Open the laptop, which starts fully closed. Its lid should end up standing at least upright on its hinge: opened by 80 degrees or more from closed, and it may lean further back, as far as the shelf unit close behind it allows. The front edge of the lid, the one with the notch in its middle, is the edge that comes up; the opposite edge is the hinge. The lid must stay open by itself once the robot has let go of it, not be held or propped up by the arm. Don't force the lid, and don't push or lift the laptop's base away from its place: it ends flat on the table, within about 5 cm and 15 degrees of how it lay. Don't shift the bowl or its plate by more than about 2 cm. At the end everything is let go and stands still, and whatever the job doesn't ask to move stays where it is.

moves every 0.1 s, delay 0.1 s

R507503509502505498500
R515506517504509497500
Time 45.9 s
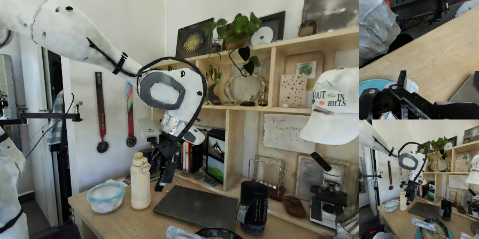C508 R484567376464593506465481592088e403463331

R523513528507515495500
R528518534508518494500
R524518529507517495500
R524521529507518495500
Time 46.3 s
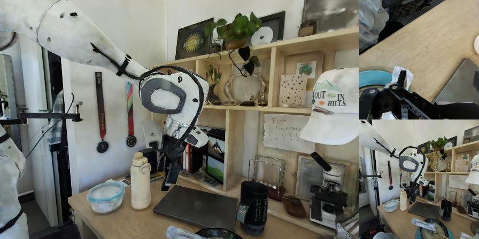C508 R491571384470594517476476594088e405463333

R525523531508519494500
R521520528507517495500
R521523528507517494500
R522526529508519494500
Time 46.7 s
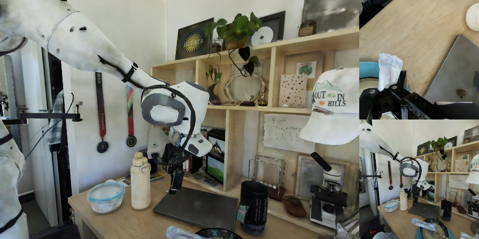C508 R497577392479594528490470595088e409463336

R519523526507517495500
R519527525507517495500
R521530526508519494500
R518526523507517495500
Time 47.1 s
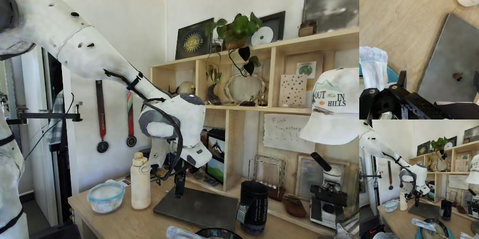C508 R503584400490592538504462592088e413463339

R518530522507516494500
R520533522507516493500
R518529518506514493500
R517531516506514494500
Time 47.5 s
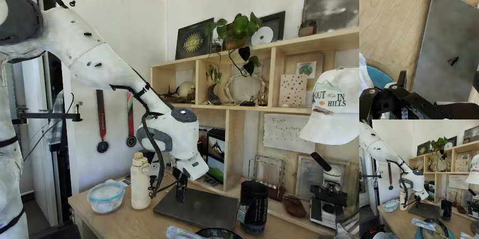C508 R508592407502589546518454587088e418465345

R517528515505513494500
R517525513505512494500
R516522512504510494500
R514515509502506495500
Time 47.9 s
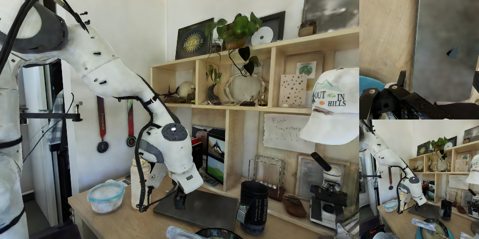C508 R511600410512585551527448581088e423467351

R514512508501505496500
R514509508501505496500
R513508508502505496500
R512509507501504496500
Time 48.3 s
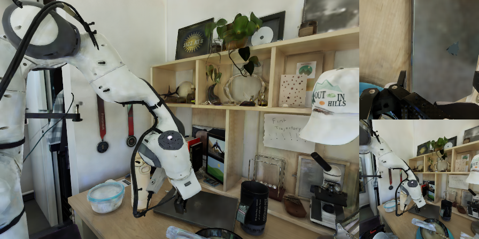C508 R513604412516584552530446578088e426468354

R511509506501504496500
R510507505500503497500
R509507505500503497500
R510507505500503497500
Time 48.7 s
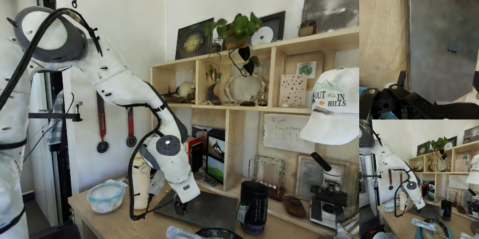C508 R514606413519583553532444576088e428470356

R509505504500503497500
R508504503500502497500
R507502502499501497500
R506501502
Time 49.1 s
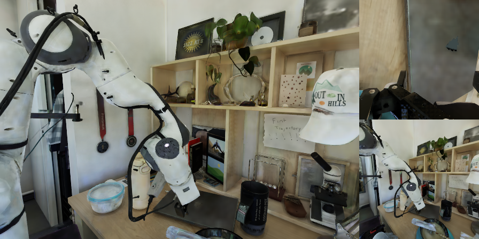C508 R515607414520582553533443575088e429470358

R505500502
R505500502
R504500501
R503500501
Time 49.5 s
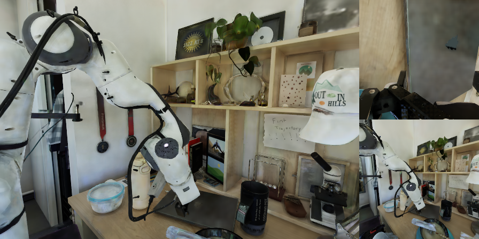C508 R516607415522582553533443575088e430471358

hold
hold
hold
hold
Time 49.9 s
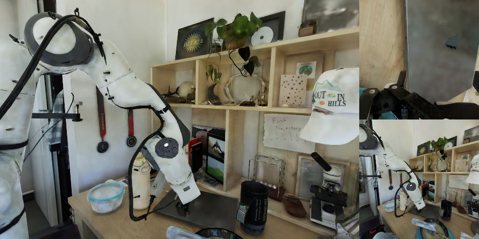C508 R516607415523582552532443576088e430471359

hold
R499510504
R499519508
R499529512500499500500
R500535515
R502529512
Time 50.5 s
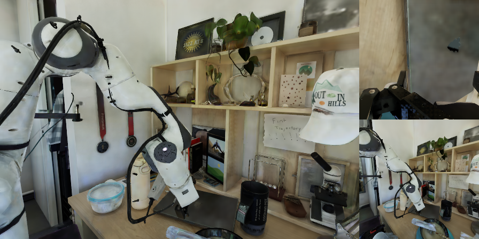C508 R515613417523582553532443575088e433473362

R504526511
R505522511500499500500
R505518510
R504516510
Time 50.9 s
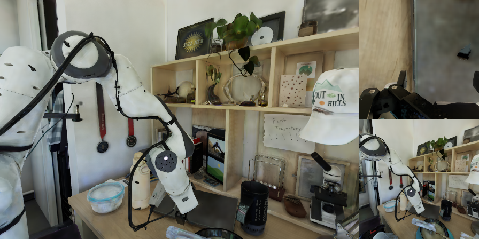C508 R515620420522582552532443576088e437478367

R503513509
R503511508
R503509507501499500500
R503508507
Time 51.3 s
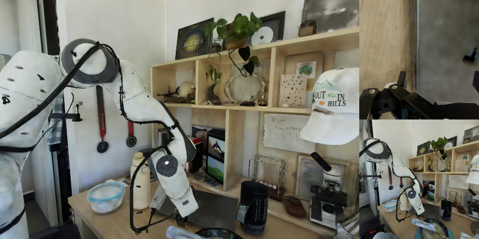C508 R515624422522583552532444576088e440480369

R503506505
R503505505
R503505506
R502503505
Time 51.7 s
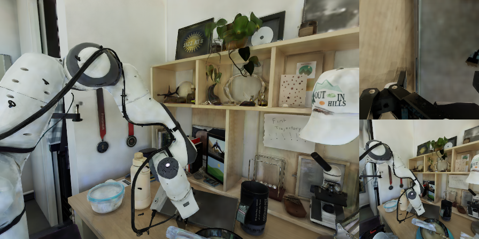C508 R516626423522583551531444577088e441482371

R502502504
R501500503
R501499503
R501498503
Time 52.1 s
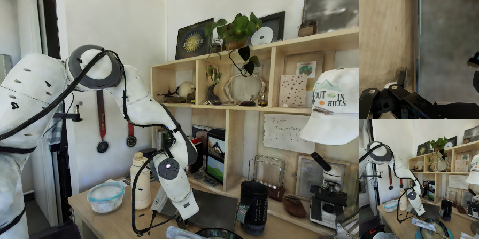C508 R516627423522583551531444577088e441482372

R501498502
R500499502
hold
hold
hold
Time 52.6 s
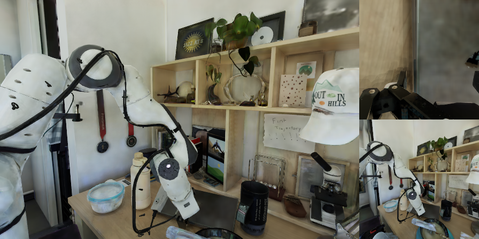C508 R516627424522582552531443576088e441482372

hold
hold
hold
hold
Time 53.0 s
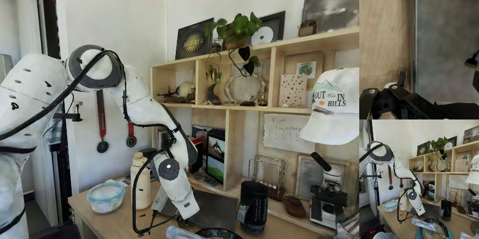C508 R516627424522582553531443576088e442482371

hold
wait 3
R501500503501499501500
R503499507
R504499508
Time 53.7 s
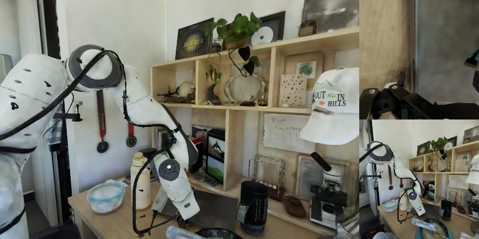C508 R516627425521582554531442576088e442483371

R505500510
R505500511
R505501512
R504499511
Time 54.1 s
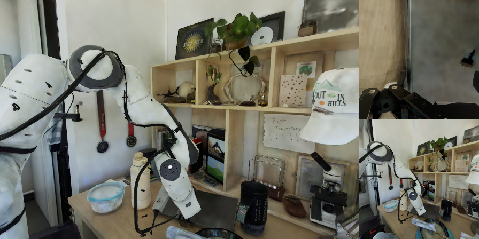C508 R517626426522581554530442575089e442483372

R505497513
R506492514501501501500
R506486516
R507478517504501500500
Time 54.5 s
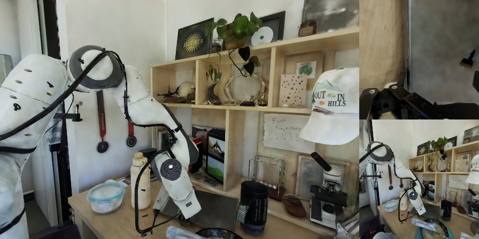C508 R517626426521581554530442575089e442483372

R508469519505501499500
R508458520508501497500
R509447520511501496500
R509439521513501495500
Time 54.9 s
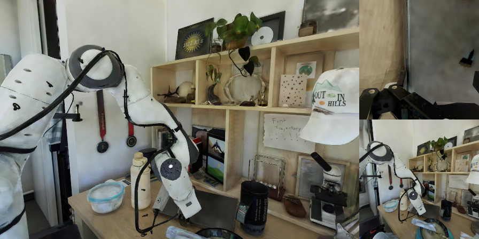C508 R518625426522581555530441575089e441482370

R509434521515500494500
R508442521513500494500
R508451521511499495500
R508461520509499496500
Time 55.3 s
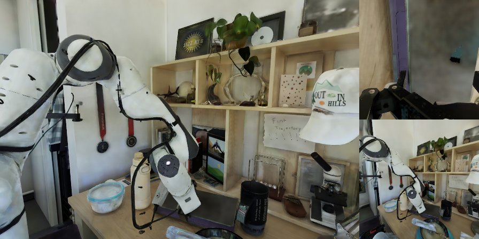C508 R518617426524577559530436571089e438478367

R507468520507499497500
R507471519507499497500
R507472519506499497500
R507472519506499497500
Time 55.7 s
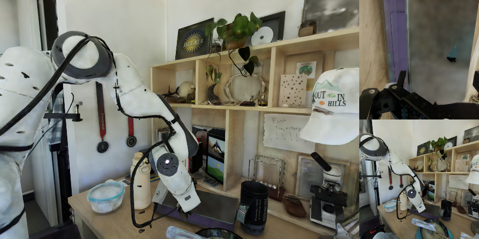C508 R518615426524576561530435570089e438477366

R507472519506499497500
R505482515509499496500
R503491511512499495500
R503498512514499494500
R502505513513499494500
R502507517511499495500
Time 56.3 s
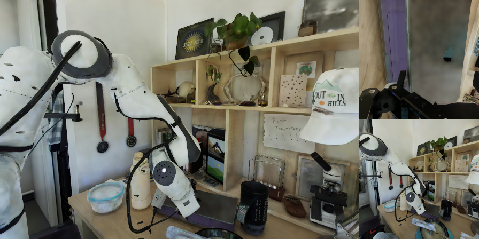C508 R518615427528567569526426562089e439478365

R501508520509499496500
R501501520506499498500
R502495519504500498500
R502478517504500498500
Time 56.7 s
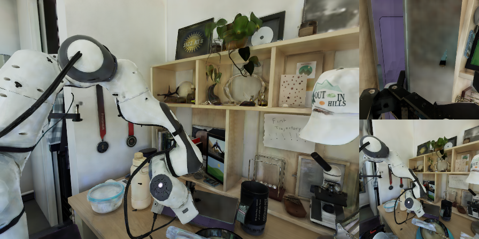C508 R518617431529561573524421556089e441479366

R502462518505500498500
R502442520506499498500
R503423521507499497500
R503429520506499498500
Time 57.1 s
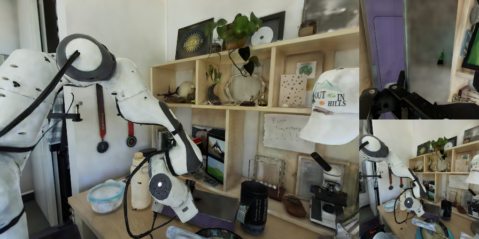C508 R519613432530559574523420555089e440478365

R506424528506500498500
R508424534506500499500
R511425541506500499500
R514426547506499499500
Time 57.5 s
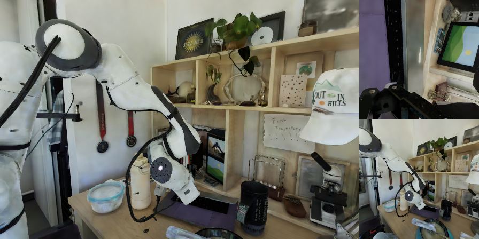C508 R522594438533553578519415549089e433473360

R517432553507499499500
R520437558508499498500
R520447558509500498500
R520455558508500499500
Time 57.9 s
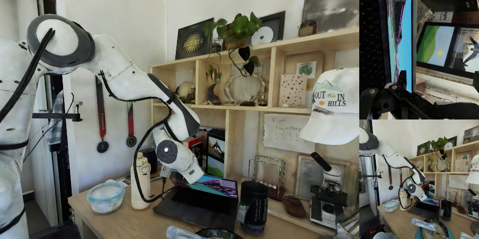C508 R526578451534546582516411543089e430471360

R519464553507501500500
R520471554508501500500
R521475556508501499500
R519480551507501499500
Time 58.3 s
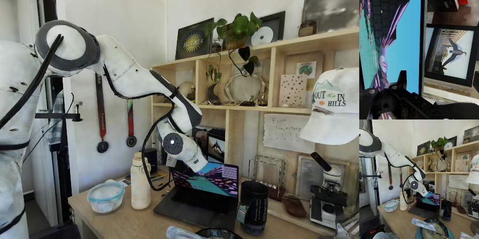C508 R531570462535539585514408537089e432473363

R519484552507500499500
R519488553507500499500
R518492550506500499500
R517495547505500499500
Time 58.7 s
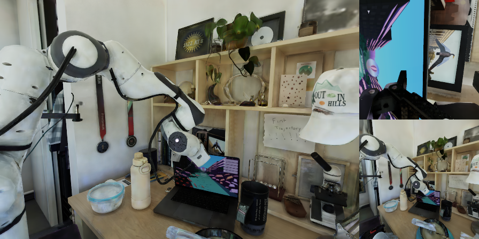C508 R535567471536534587513406532089e435476367

R512497538504499499500
R509499530
R501498513
R495496499
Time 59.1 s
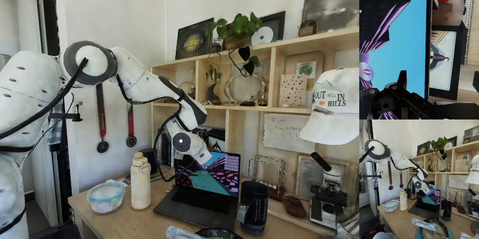C508 R538566479536531588512405528089e437480371

R488492484
R483488472
R481487470
R476480465
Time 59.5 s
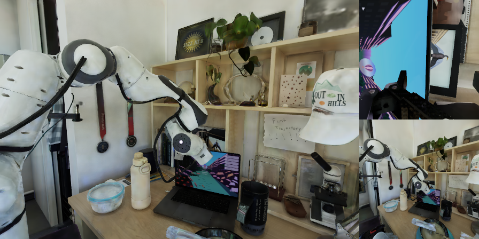C508 R538565475537530588511405528088e436478369

R472474462
R473471467
R474469473
R478478483499498501500
